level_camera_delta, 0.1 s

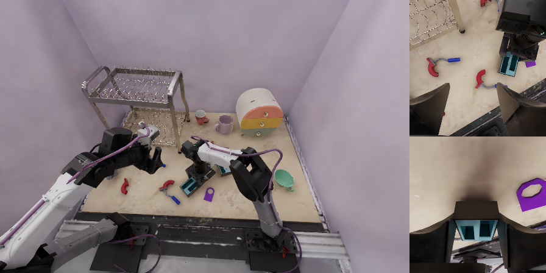R -53 772 334, 1 100 -2, 68 -2 -73, 61. L -212 554 338, 41 66 63, 84 0 -54, 77. Camera 801, -1 78 63, 100 1 0

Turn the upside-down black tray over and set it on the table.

R499498502501500500517 L502508497496495499499
